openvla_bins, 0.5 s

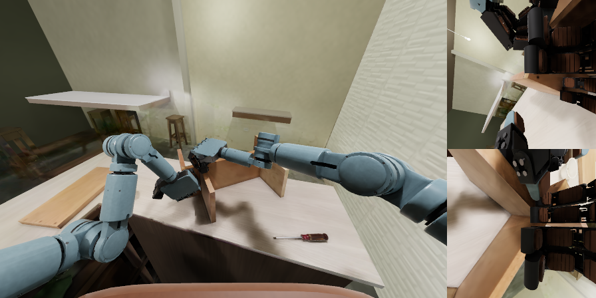R -100 88 617, -1 86 51, 53 44 -73, 0, tips -73 -89 89, -67 -95 101, -41 -92 86, -14 -82 62, 5 -92 53. L -201 122 606, -40 -51 76, 61 47 64, 91, tips -77 64 115, -94 164 114, -72 181 110, -12 82 60, 8 92 54. Base. Camera 561, 0 -86 -50

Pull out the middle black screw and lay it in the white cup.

128 128 128 128 128 128 0 128 128 128 128 128 128 128 128 128 128 128 128 128 128 128 128 129 131 118 133 129 158 128 128 128 129 126 128 129 126 129 128 128 128 128 128 128 128 128 128
